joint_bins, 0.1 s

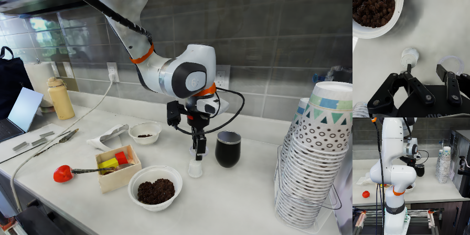R joints -6 16 -6 -132 4 146 39, 511 -106 63, -2 2 -100, 82 57 -1, 57. Camera 59 -323 425, 76 50 -41, 53 -85 -4

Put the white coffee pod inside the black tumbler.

127 127 128 125 128 130 127 176
